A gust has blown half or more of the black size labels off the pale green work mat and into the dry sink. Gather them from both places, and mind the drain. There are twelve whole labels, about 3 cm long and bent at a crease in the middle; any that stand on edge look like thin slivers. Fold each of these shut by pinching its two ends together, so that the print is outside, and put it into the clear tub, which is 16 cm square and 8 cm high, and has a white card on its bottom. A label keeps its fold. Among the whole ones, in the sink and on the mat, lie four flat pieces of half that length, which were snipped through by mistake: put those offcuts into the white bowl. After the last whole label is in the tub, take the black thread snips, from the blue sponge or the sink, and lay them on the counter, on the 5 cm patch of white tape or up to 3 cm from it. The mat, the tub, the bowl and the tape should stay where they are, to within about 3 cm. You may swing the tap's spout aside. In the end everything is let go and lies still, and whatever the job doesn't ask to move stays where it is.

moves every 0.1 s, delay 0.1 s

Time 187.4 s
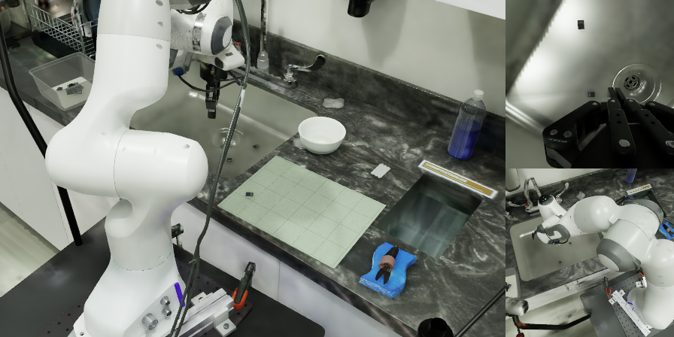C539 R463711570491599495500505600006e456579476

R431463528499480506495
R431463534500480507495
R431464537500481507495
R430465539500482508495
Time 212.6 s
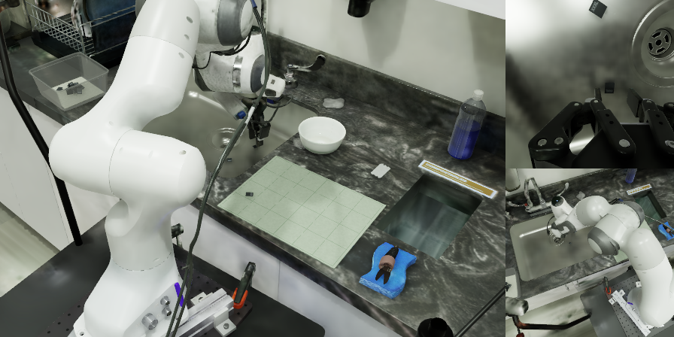C539 R500742577505600500452502588040e470603489

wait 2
R499504499
R499508497500499501500
R499510496
R499511497
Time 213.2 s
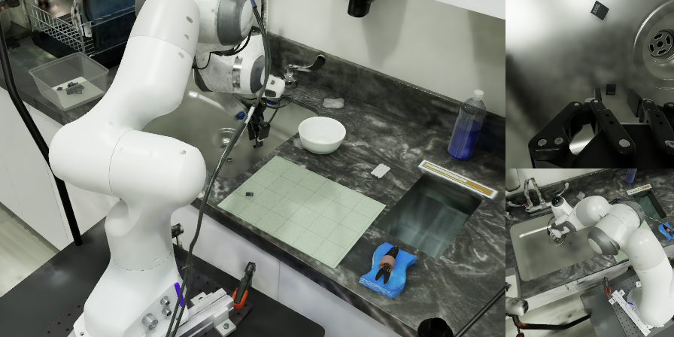C539 R500743576505600500452503588040e470603489

R500509500
R501507502
R501506503
R501506504
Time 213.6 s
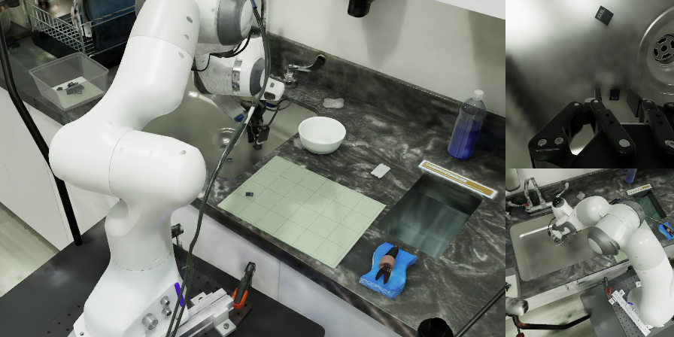C539 R499744575505600499452503588040e470603489

R501505504
R501505504
R501505503
R501504502
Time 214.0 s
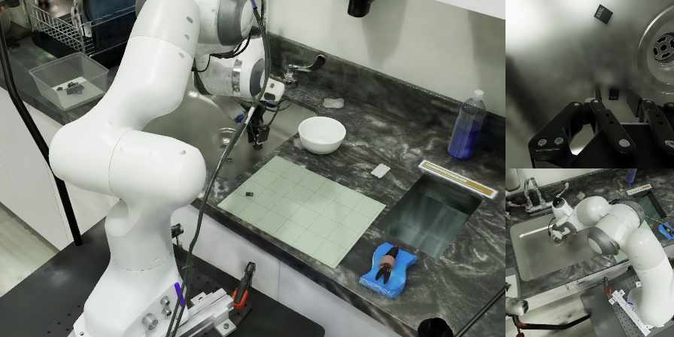C539 R500744575505600500452502588040e470603489

R501503502
R501501503
R501500503
R500499503
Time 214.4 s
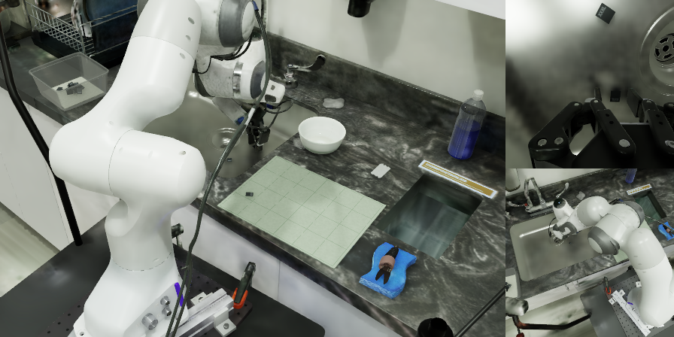C539 R500745575504600500451502587040e471604490

R500500503
hold
hold
hold
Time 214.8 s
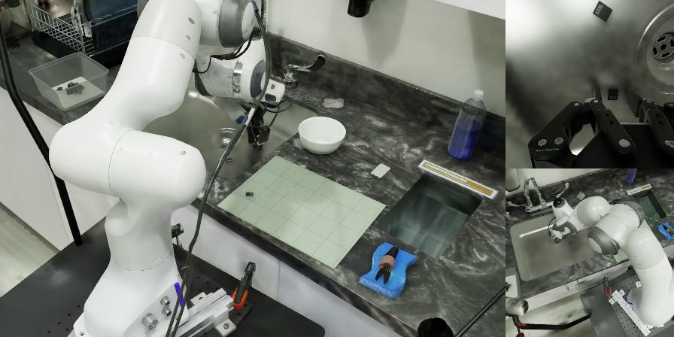C539 R500745576504600501451502587040e471604490

hold
hold
hold
hold
R500499499500500500460
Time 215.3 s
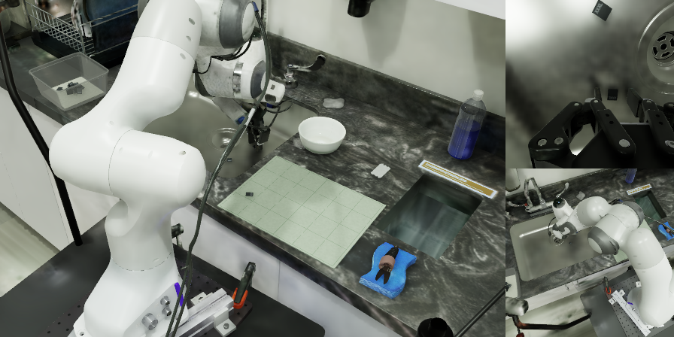C539 R500745576505600501451501587040e471605490

R500499499500500500460
R500499498500500500464
R500499498500500500474
R500499498500500500485
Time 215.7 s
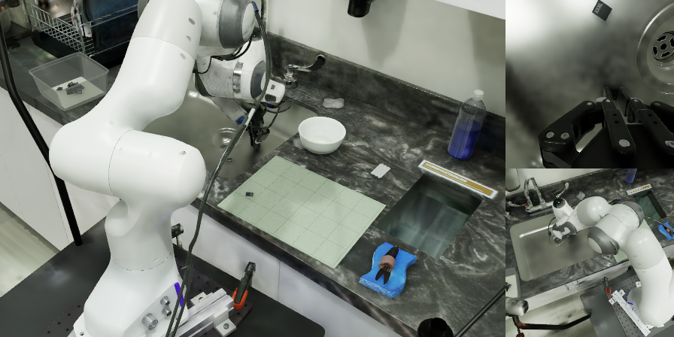C539 R500745576505600501451501587012e471605490

R500499498500500500489
R500499498500500500489
R500499498500500500489
hold
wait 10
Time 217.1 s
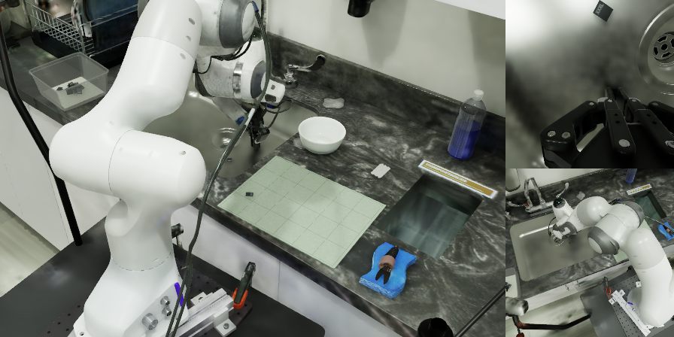C539 R500745576504600501451502587012e471604490

hold
hold
R500499502
R500499502
R500499502
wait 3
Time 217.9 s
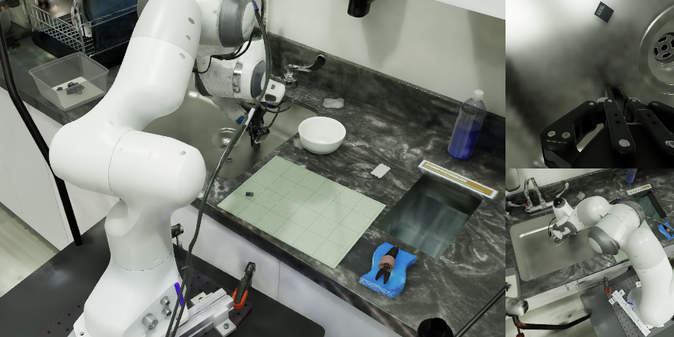C539 R500745576504600501451502587012e471604489

hold
R500493501
R501485500
R504467495
R507451489499501500490
R517436473499505501490
R526426459498508501490
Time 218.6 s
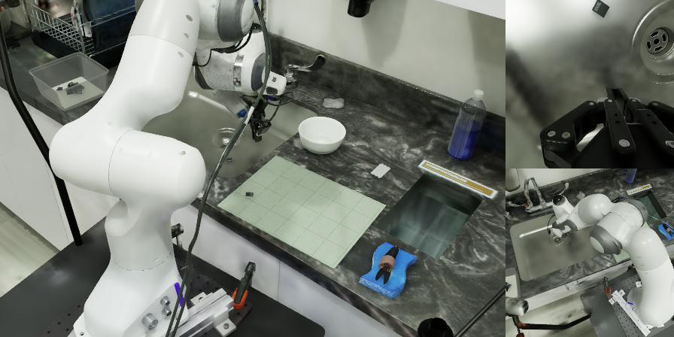C539 R501737577505600503451500587012e471598487

R532422447498512502490
R534422440498515503490
R533423438498517504490
R530425439498518504490
